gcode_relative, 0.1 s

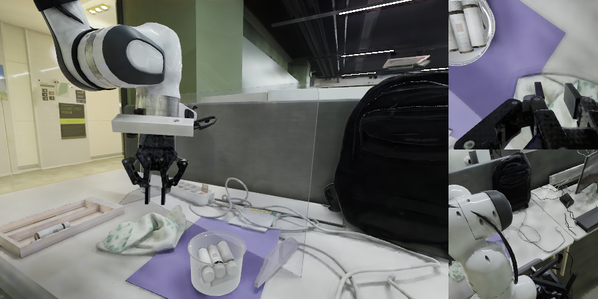R 424 5 153, -4 3 -100, -57 82 5, 29. Camera 83 -337 327, 88 45 -14, 46 -89 1

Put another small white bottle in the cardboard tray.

G91 G1 X4.5 Y-23.5 Z0.0 A0.1 B0.2 C1.9 S30.0
